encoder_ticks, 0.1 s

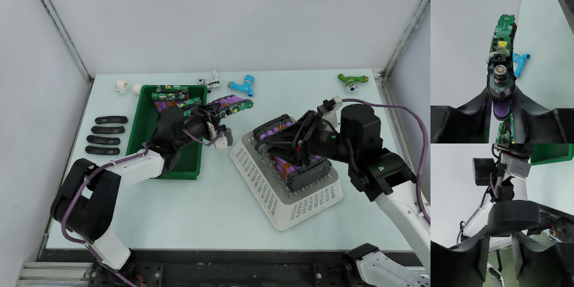R joints 22 56 58 -24 -34 79, 222 -80 337, 50 81 -31, -17 -26 -95, 26. L joints -27 96 50 36 26 67, 422 45 208, 60 -79 -14, -44 -17 -88, 22. Camera -177 4 963, 54 6 -84, 2 -100 -6
2296,2686,2713,1769,1657,2942,26,1742,3137,2620,2454,2341,2815,22

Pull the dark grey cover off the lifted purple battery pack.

2311,2715,2617,2010,1623,2817,0,1858,3101,2667,2271,2517,2665,0
